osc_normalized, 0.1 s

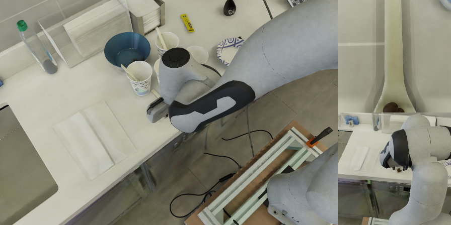R 459 131 29, 1 -1 -100, -3 -100 1, 57. Camera 173 396 780, 34 -29 -89, -64 -77 1

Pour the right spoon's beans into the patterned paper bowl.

[-0.002, 0.002, 0.002, 0.000, 0.000, 0.000, -0.50]
